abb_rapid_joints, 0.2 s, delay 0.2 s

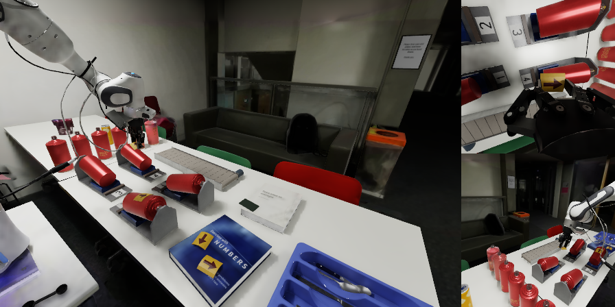R joints -2 8 13 -129 20 138 1, 530 143 199, 0 26 -97, 7 96 26, 57. Camera 107 -782 570, 72 56 -41, 62 -79 2
MoveAbsJ [-1.9,7.8,12.7,-128.8,19.5,137.9,0.7], vmax, fine, tool0;
g_MoveTo 56.6;

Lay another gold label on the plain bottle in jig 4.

MoveAbsJ [3.9,20.3,15.9,-117.4,18.1,140.3,0.4], vmax, fine, tool0;
g_MoveTo 16.1;
